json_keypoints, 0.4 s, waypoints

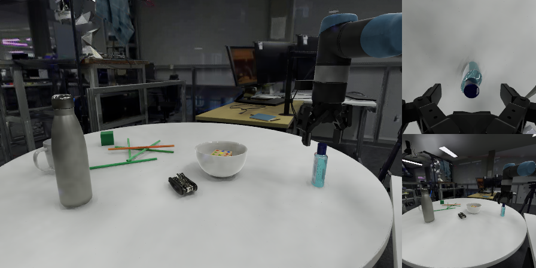R 329 -105 120, 1 -1 -100, -65 -76 0, 85. Camera 223 583 304, 57 -78 -25, -81 -59 0
{"arm": {"points": [327.4, -104.2, 239.9, 362.5, -65.4, 119.8, 294.6, -145.4, 119.9]}}

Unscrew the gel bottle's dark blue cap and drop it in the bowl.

{"arm": {"points": [325.0, -102.1, 235.7, 360.6, -64.4, 115.4, 292.6, -144.4, 116.0]}}
